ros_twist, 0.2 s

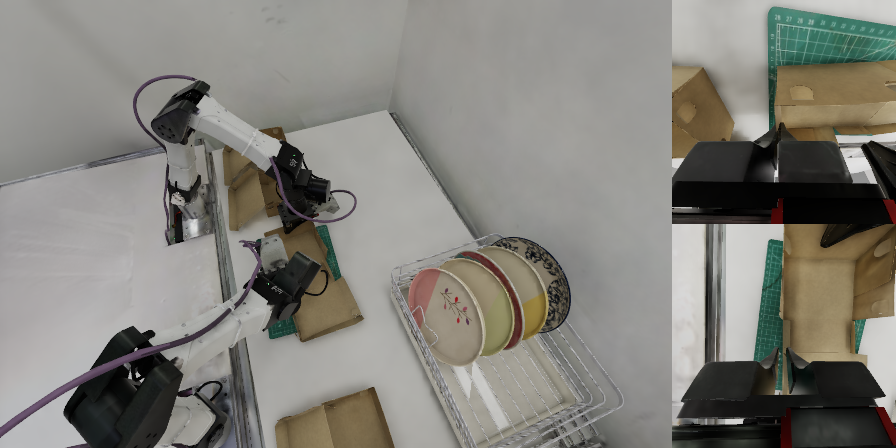R 210 -54 66, -7 67 -74, 100 9 -2, 13. L 269 121 49, 1 -5 -100, 6 -100 5, 2. Camera 253 -375 825, 16 51 -84, 95 -30 0

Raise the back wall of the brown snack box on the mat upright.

right_twist: {linear: {x: 0.004, y: -0.119, z: -0.011}, angular: {x: -0.23, y: -0.02, z: -0.04}}
right_gripper: {position: 0.043}
left_twist: {linear: {x: 0.009, y: 0.002, z: 0.008}, angular: {x: 0.02, y: -0.08, z: 0.05}}
left_gripper: {position: 0.000}
